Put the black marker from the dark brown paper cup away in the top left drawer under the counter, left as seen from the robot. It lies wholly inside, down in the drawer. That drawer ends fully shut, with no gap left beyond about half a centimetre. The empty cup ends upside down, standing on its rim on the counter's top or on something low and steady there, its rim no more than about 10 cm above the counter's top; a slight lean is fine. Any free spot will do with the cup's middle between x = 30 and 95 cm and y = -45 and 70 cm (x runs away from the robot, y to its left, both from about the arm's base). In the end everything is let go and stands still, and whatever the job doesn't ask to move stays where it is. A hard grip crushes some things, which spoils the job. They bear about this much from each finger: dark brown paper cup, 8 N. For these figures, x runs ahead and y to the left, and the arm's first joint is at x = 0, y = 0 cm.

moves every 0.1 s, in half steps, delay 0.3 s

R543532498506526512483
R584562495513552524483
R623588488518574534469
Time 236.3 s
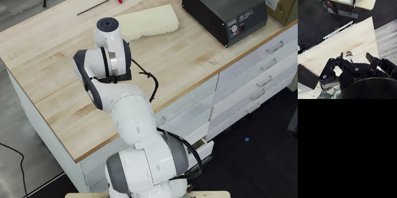C556 R463831498494599511401495485088e501756375

R643598478517584541478
R644600469517586546469
R639598468516586547479
R625598471513578548477
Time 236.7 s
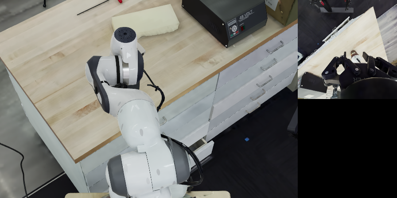C556 R475840500487597518401485508062e501757371

R615600475510570546487
R599604481505556538487
R585608486505542531494
R573614493503530524500
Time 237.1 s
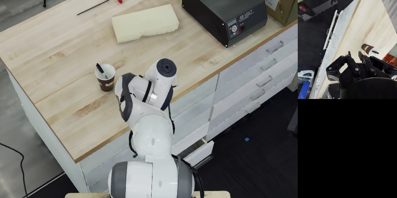C556 R496856497475591533419461545033e504759365

R567622498501524520500
R568626501499520516500
R574630503498520513500
R557594506495512507500e521486627
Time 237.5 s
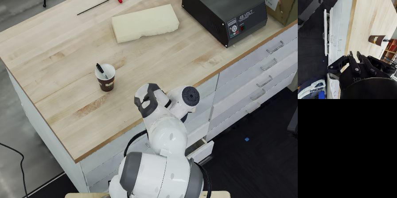C556 R509872494468584543440447560024e511758369

R544554514497506498500e496490593
R528522519
R513506519
R507502515
